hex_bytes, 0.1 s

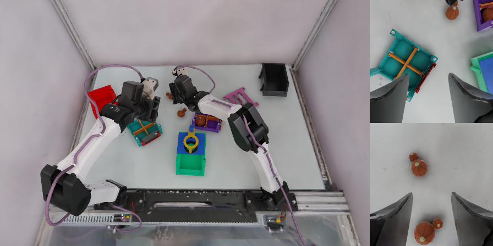R -49 876 664, -32 55 77, 93 4 36, 51. L -161 759 489, 27 70 66, 92 0 -38, 51. Camera 968, -2 87 50, 100 3 0

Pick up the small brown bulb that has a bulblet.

7D27FF7F07FB7D77FB64B800800800800800800639
